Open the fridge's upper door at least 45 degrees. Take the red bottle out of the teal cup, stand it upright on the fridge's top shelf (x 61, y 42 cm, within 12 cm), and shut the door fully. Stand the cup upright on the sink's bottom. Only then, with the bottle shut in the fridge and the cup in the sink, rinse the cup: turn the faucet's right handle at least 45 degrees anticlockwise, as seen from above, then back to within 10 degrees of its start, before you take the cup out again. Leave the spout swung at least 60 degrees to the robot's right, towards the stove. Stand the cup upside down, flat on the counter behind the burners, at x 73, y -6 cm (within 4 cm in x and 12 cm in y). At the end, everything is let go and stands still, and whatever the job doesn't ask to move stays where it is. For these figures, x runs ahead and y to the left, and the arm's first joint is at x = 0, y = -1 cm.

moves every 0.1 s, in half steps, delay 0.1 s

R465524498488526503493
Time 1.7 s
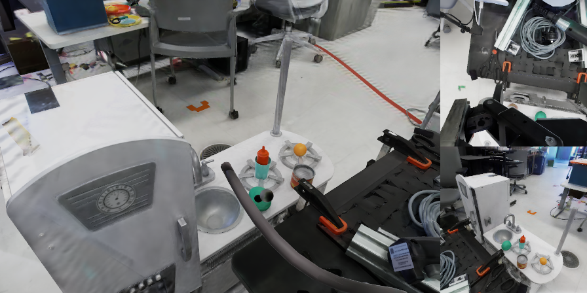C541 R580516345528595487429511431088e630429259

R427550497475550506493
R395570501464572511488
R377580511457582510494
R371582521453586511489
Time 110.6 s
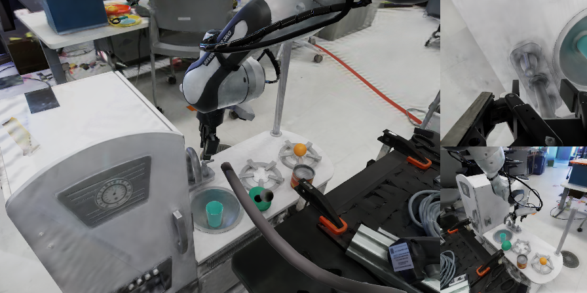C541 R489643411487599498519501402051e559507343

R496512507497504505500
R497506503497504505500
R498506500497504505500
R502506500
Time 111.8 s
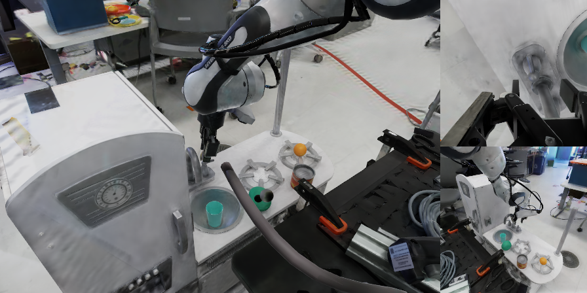C541 R489646412485599497517500401051e560511343

hold
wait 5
R500516498500496500494
R498532499500492500494
R496544499500492500491
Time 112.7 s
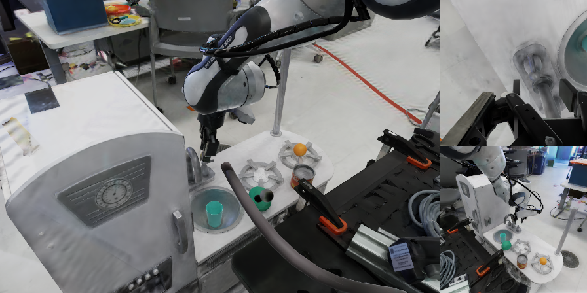C541 R489646412484599497518500402047e560511343

R492552502502492500495
R491552504502494500493
R489548507
R489532507
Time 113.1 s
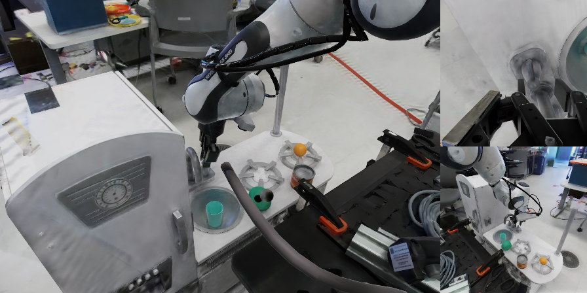C541 R489652411484599497520501402038e560517343

R491518506
R493508506500496498462
R495502503499496496462
R496502501499496496465
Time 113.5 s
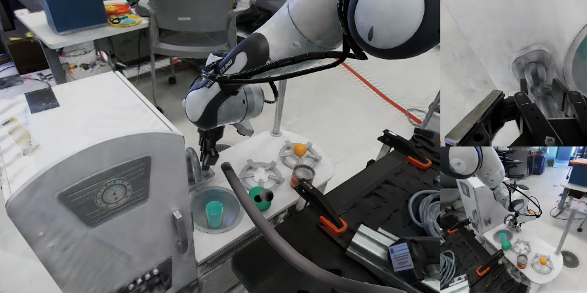C541 R488655412483598498521501402029e561521342

R498502500499498496476
R500504498499498496481
R500504498501498496481
R500504498501500498481
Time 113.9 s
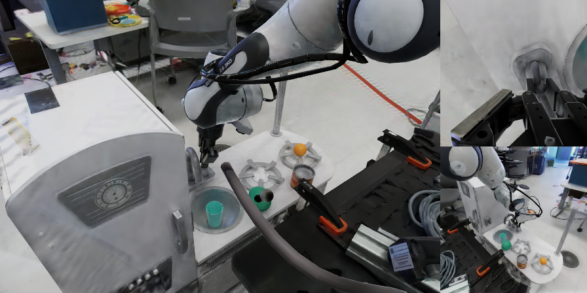C541 R487655412484599497522501402019e561522342

R500504498
R500504498
R500504498
R500504498
R500504498
R500504498
R500504498
R500504498
R500504498
R500504498
R500504498
R500504498
R500504498502492500490
R500504498504482499490
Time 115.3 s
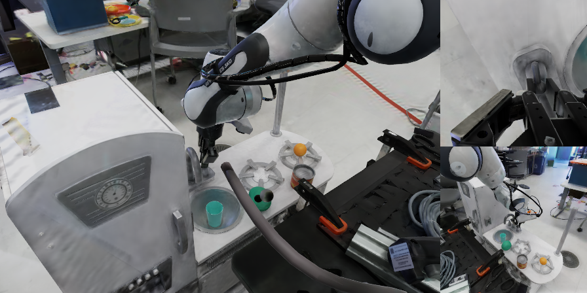C541 R487655412484599497523500403019e561523342

R500504500508458500490
R500504500511440502490
R500504500514422505490
R500504500514410507490
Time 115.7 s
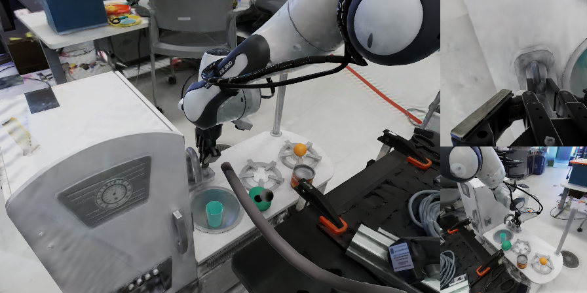C541 R487655412486599497542503409019e561523342

R500504500514404507490
R500506500516400506490
R500506500514410507490
R499506502512422507490
